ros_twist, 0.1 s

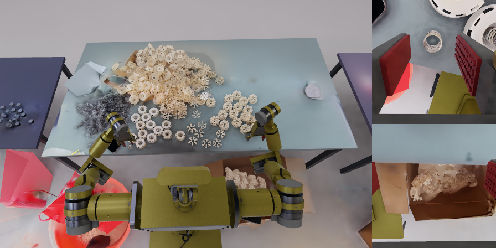R 409 -436 124, -2 -1 -100, 2 -100 1, 83. L 428 348 60, 1 1 -100, 25 -97 0, 41. Camera -118 4 1367, 46 -2 -89, -3 -100 0

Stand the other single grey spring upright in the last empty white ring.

right_twist: {linear: {x: 0.000, y: 0.000, z: 0.000}, angular: {x: 0.00, y: 0.00, z: 0.00}}
right_gripper: {position: 0.083}
left_twist: {linear: {x: 0.008, y: 0.031, z: -0.008}, angular: {x: 0.00, y: 0.00, z: 0.00}}
left_gripper: {position: 0.041}
